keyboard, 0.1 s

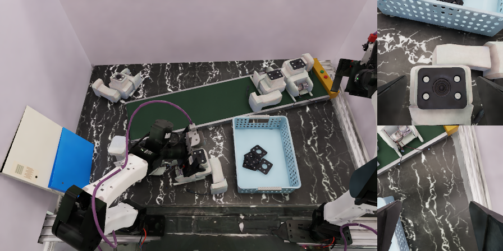R 488 706 557, 19 72 67, 96 0 -27, 89. L -3 856 397, 87 46 17, 20 -2 -98, 88. Camera 968, -4 85 52, 100 5 0

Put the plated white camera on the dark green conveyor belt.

-
